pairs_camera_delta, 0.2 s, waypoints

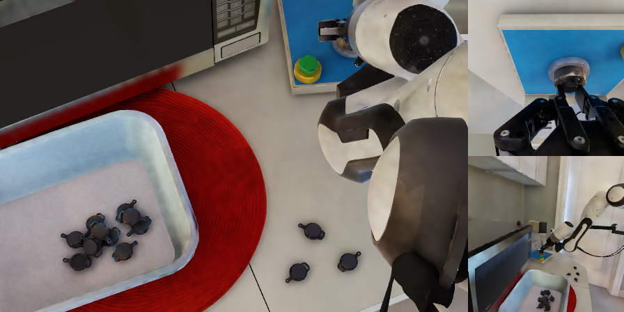R 178 -191 1111, -4 -21 98, -100 8 -3, 22. Camera 954, 0 -47 -88

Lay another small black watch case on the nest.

position x=-1 y=-1 z=+3 rotation rx=-0.7 ry=-0.1 rz=+0.3 grip=-10
